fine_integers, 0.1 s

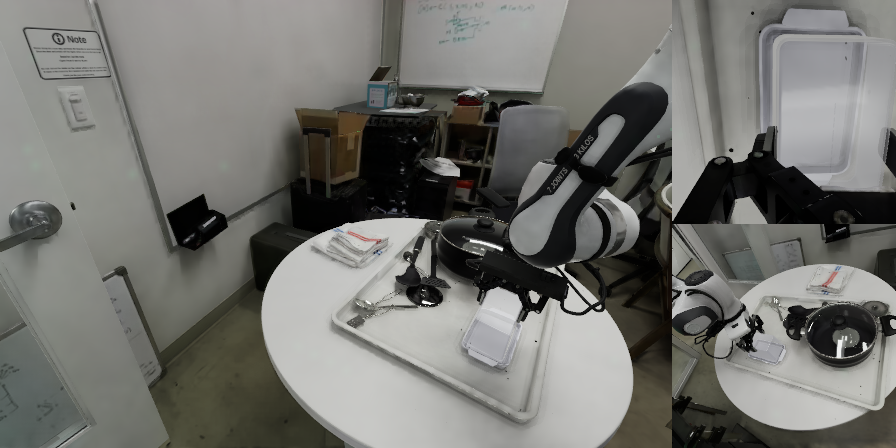R 535 -34 92, 8 1 -100, 99 12 8, 75. Camera 411 603 593, 62 -63 -46, -72 -70 -1
53503,-3449,9184,20452,23130,873,7503

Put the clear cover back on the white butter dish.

53330,-3462,8581,20524,23212,790,3508
